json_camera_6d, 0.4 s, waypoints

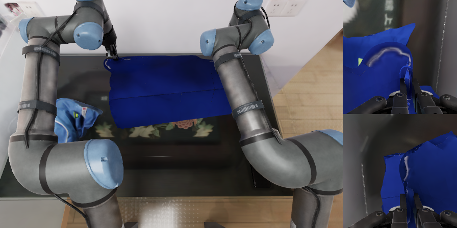R 247 -255 864, -1 35 94, -1 94 -35, 11. L -254 -258 822, -1 34 94, -8 -94 34, 9. Camera 920, 0 -42 -91
{"right": {"position": [0.247, -0.255, 0.864], "rotation": [1.000, 0.016, 0.005, -0.013, 0.938, -0.347], "gripper": 0.011}, "left": {"position": [-0.254, -0.258, 0.822], "rotation": [-0.997, 0.070, -0.038, -0.078, -0.937, 0.341], "gripper": 0.009}}

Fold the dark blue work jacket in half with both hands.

{"right": {"position": [0.245, -0.264, 0.886], "rotation": [1.000, 0.025, 0.004, -0.023, 0.941, -0.338], "gripper": 0.000}, "left": {"position": [-0.258, -0.272, 0.848], "rotation": [-0.997, 0.068, -0.040, -0.077, -0.945, 0.318], "gripper": 0.000}}
